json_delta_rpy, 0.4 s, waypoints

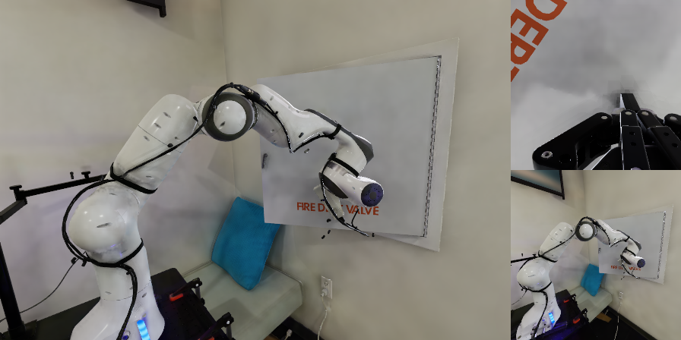R 783 -17 255, 57 81 -13, -36 40 84, 0. Camera -54 -625 519, 58 79 -20, 79 -60 -6

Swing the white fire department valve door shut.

{"arm": {"position": {"x": 82.0, "y": 31.4, "z": 1.9}, "rotation": {"roll": 0.3, "pitch": -1.4, "yaw": -5.1}}}
